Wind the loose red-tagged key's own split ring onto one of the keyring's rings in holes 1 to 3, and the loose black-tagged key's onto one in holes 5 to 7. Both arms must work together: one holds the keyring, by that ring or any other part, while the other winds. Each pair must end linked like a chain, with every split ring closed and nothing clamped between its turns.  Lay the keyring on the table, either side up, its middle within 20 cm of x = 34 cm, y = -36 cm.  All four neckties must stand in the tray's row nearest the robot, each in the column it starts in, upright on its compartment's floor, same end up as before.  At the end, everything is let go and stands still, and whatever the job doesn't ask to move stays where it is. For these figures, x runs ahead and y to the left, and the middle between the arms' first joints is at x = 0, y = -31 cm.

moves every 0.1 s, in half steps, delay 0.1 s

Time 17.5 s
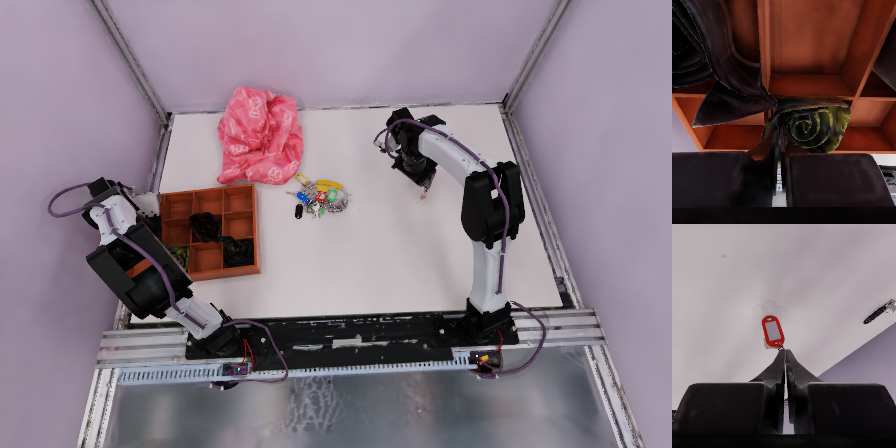C562 R559719397523595522569468565003 L384722346497599515598500517015

R530536453485510479498
R532540446483510478498
R531542444482512476498
R532548442482512474498
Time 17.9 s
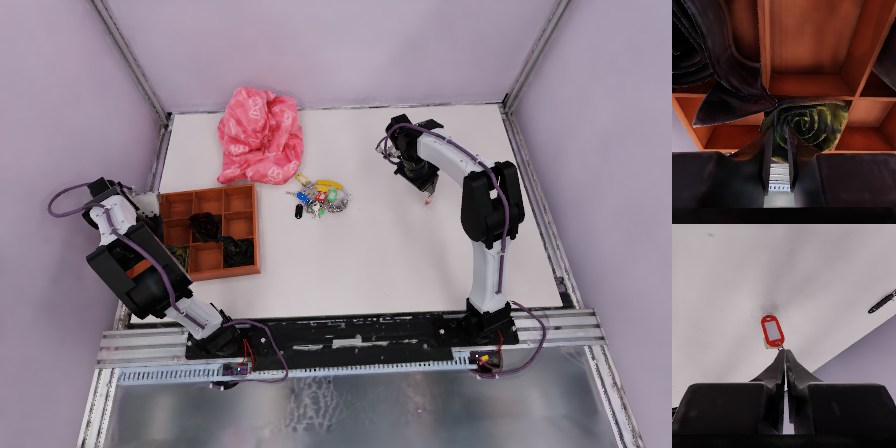C562 R563721392531594517568466564003 L384722346497599515598500517016

R532550442481512472498
R531550443480512475498
R530546447482510476498
R527542450483510480498
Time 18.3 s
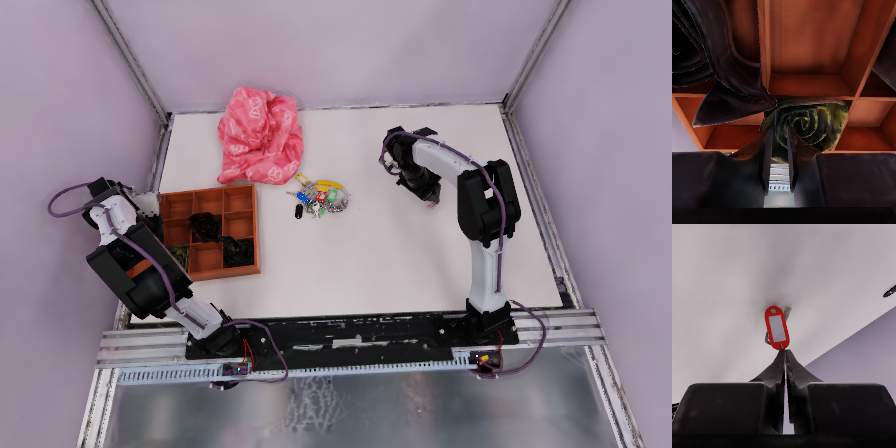C562 R567726387541591509567463564003 L384722346497599515598500517016

R523536458487508483498
R520530463489506485498
R517524468490504486498
R515522468488502489498
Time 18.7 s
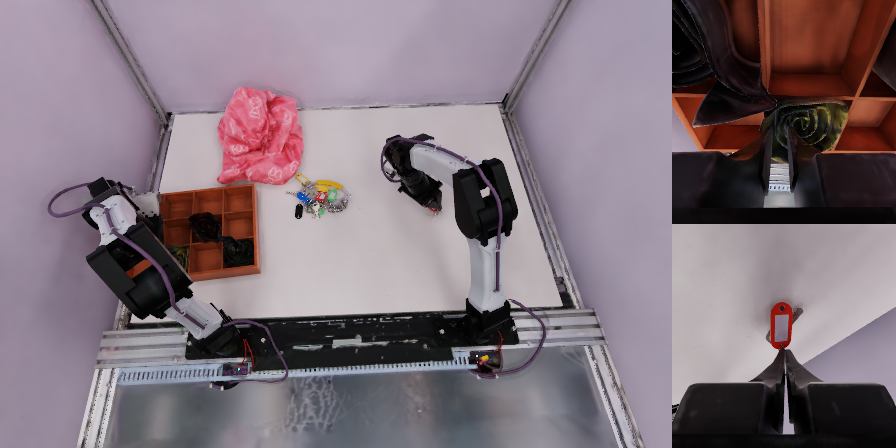C562 R569729384545589505567462563003 L384722346497599515598500517016

R512522471488502489498
R513522469488502489498
R513522469488502489498
R515522466486500490498
